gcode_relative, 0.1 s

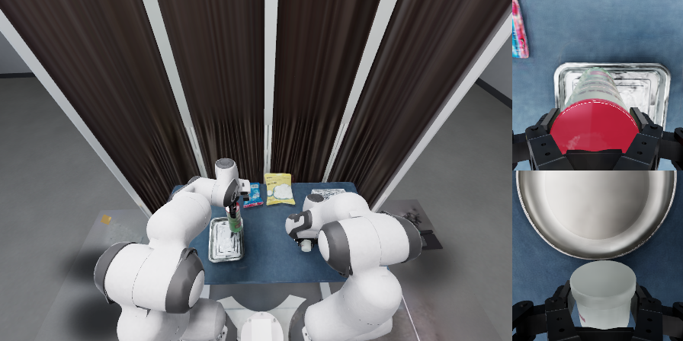R 353 -214 55, -21 1 -98, -15 -99 2, 47. L 453 143 229, 0 0 -100, -99 -12 0, 64. Camera -105 2 1150, 66 3 -75, 1 -100 -3

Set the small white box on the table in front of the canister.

T1 G91 G1 X-3.3 Y0.0 Z-8.5 A0.0 B-0.1 C-0.2 S7.2
T2 G91 G1 X0.0 Y0.0 Z0.0 A0.0 B0.0 C0.0 S23.7
